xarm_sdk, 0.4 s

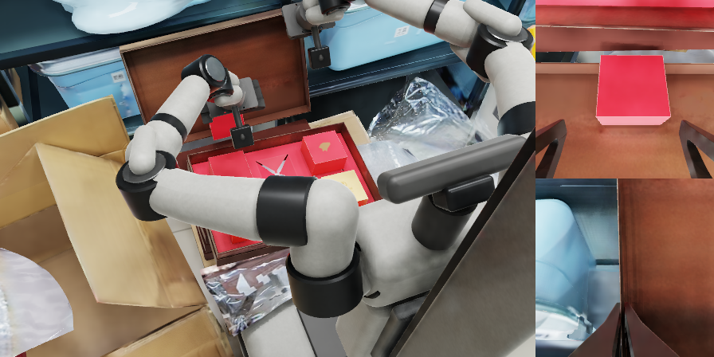R 619 -76 216, 55 -7 -83, 6 100 -4, 3. L 526 124 120, 39 -7 -92, 7 100 -5, 89. Camera -263 322 1082, 51 -19 -84, -34 -94 0
right.set_servo_cartesian([618.9, -76.5, 216.3, -177.5, 33.3, 177.6])
right.set_gripper_position(30)
left.set_servo_cartesian([526.1, 123.6, 120.1, -177.1, 23.3, 177.3])
left.set_gripper_position(843)

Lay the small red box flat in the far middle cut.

right.set_servo_cartesian([618.7, -76.2, 216.3, -177.4, 33.4, 177.7])
right.set_gripper_position(0)
left.set_servo_cartesian([541.8, 128.5, 117.9, -177.0, 23.9, 177.0])
left.set_gripper_position(850)
